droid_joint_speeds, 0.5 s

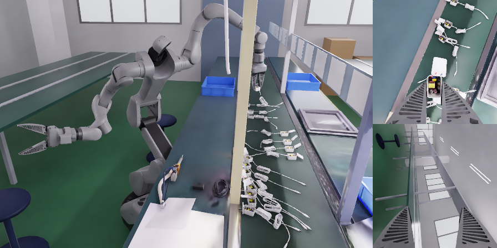R joints -103 -8 34 -135 -34 -70 -34, 46 -789 266, 0 -98 18, -13 18 98, 119. L joints -125 12 -133 -110 89 -21 51, 245 611 321, -5 15 -99, 42 90 11, 35. Base. Head 32 44. Camera 1406 -887 822, -73 56 -39, 61 79 0

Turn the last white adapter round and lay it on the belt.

[0.00, 0.00, 0.00, 0.00, 0.00, 0.00, 0.00, 0.01, -0.20, 0.16, 0.05, 0.01, 1.03, 0.93, 0.14, 0.76, 0.000, 0.000, 0.000, 0.00, 0.00]
